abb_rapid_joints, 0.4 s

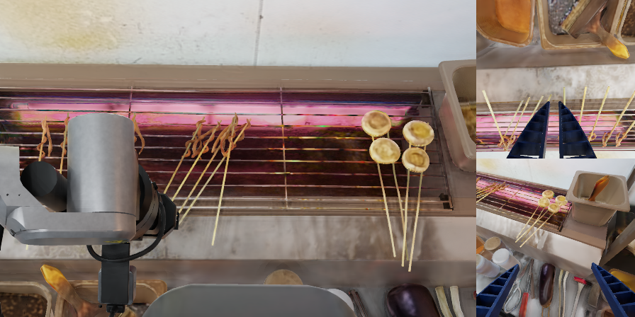R joints 62 -49 -69 -129 56 -57 43, 243 -411 290, 74 33 -59, 40 -92 -1, 102. L joints -113 63 -92 -123 -88 -70 6, 348 106 209, 22 0 -98, 0 100 0, 12. Camera 16 -4 1043, 47 -4 -88, -1 -100 4
T_ROB_R: MoveAbsJ [61.7,-48.7,-68.7,-129.2,55.6,-57.5,42.7], vmax, fine, tool0;
T_ROB_R: g_MoveTo 102.2;
T_ROB_L: MoveAbsJ [-112.5,63.4,-92.0,-122.8,-87.7,-70.0,5.8], vmax, fine, tool0;
T_ROB_L: g_MoveTo 12.3;

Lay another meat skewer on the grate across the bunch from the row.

T_ROB_L: MoveAbsJ [-114.7,45.4,-89.2,-109.0,-85.4,-70.6,8.9], vmax, fine, tool0;
T_ROB_L: g_MoveTo 12.0;
